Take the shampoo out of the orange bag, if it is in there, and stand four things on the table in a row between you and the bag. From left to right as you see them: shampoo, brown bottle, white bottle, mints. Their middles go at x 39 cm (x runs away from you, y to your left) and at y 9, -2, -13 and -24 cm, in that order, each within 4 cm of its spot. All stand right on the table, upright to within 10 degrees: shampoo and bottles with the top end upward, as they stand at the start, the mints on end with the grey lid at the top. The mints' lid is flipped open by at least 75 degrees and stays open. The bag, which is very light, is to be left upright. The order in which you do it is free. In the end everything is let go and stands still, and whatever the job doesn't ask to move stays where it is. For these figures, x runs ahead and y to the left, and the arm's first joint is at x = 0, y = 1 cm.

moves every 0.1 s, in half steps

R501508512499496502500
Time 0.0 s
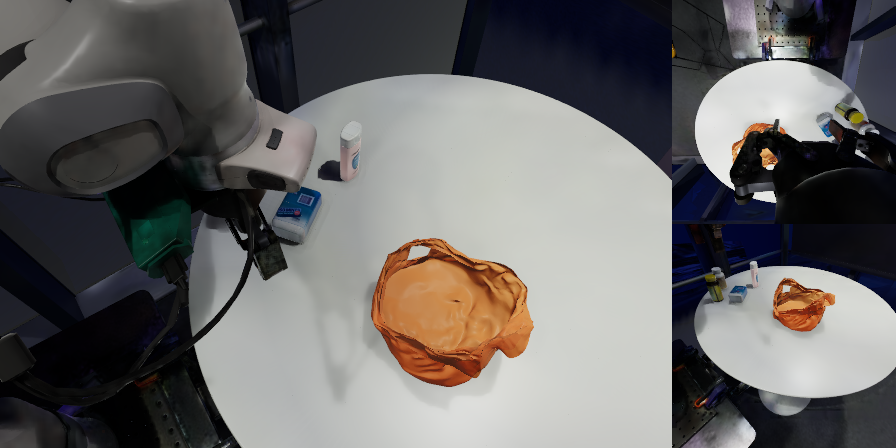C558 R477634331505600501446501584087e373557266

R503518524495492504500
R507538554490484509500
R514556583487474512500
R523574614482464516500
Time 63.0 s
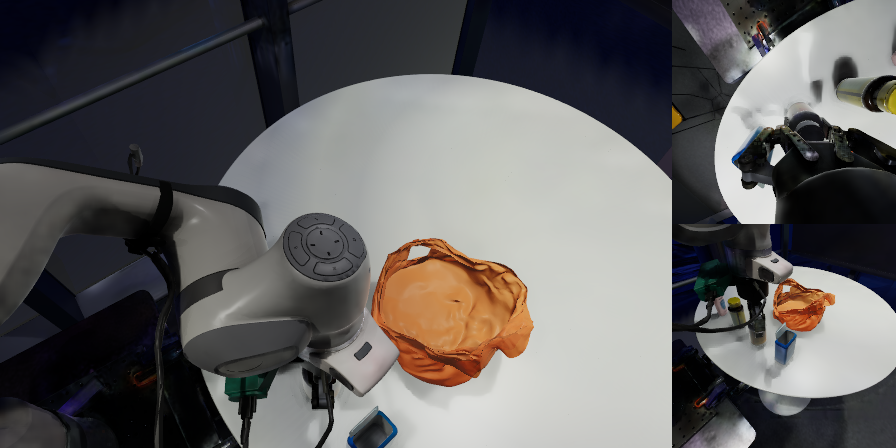C558 R496682307498600498496502600057e402552279

R508510506505506494490
R508504506505504494490
R508504506505504494490
R507504504505504494490
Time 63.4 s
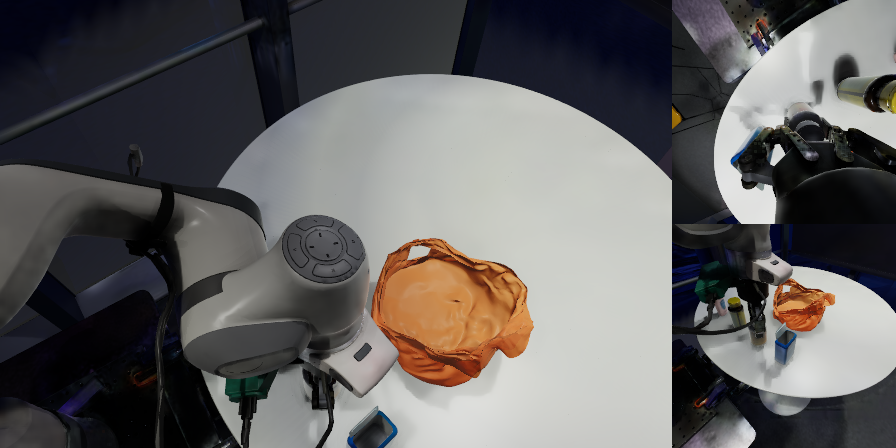C558 R497682307499600498496502600057e402552279

R507504504505504496490
R505504503503504497490
R503504503
R501504502
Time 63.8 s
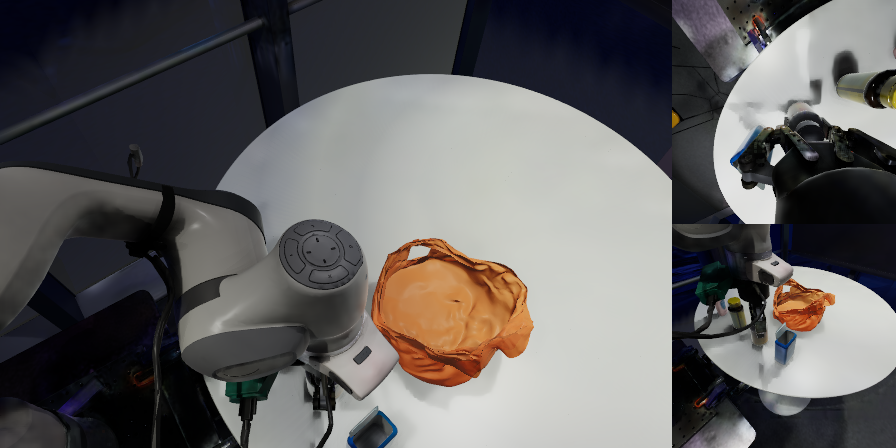C558 R498682307500600500498500600057e402552279

R499504502
R499504502
R499504502
R499504502
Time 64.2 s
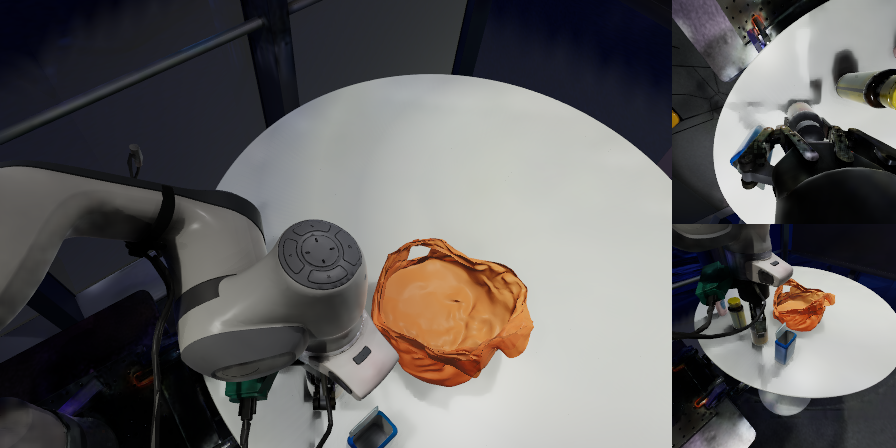C558 R498682307501600500498500600057e402552279

R496504501
R496504501
R496504501
R498502501
R496502501501500502528
R496500501501500502528
R498486501501500502528
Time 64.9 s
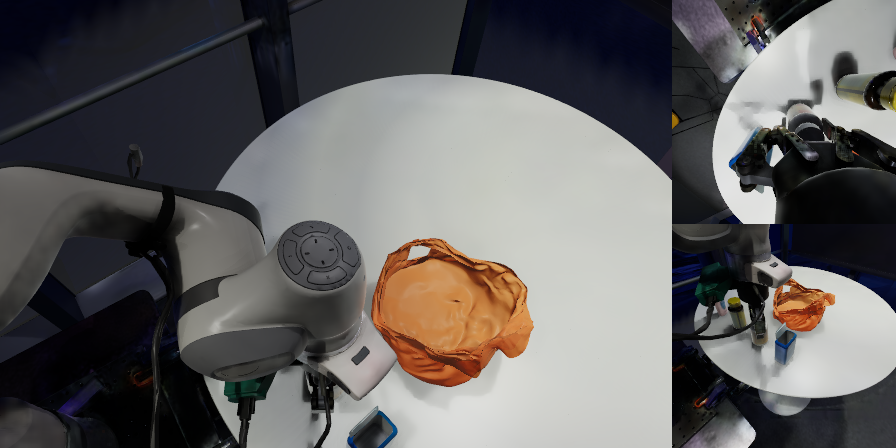C558 R497683307500600500498500600069e402552279

R502470499500500500521
R508428500499500498512
R508390498
R505356494
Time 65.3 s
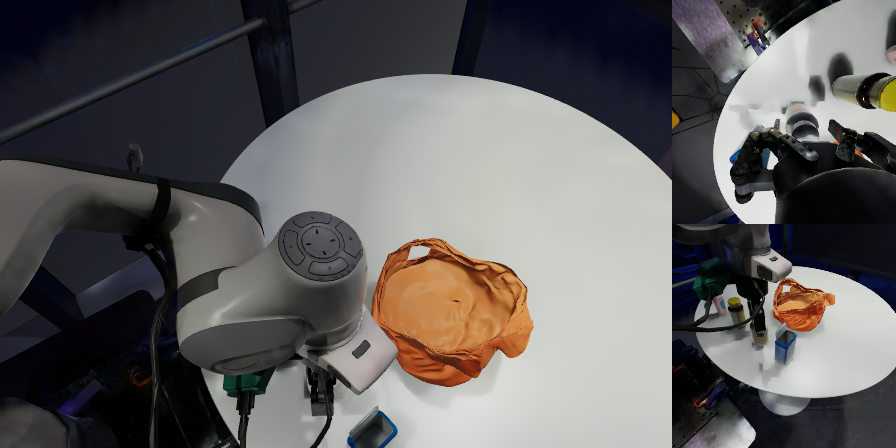C558 R497679309499600500498500600085e400552278

R499338490
R493348483
R487366477
R486398475
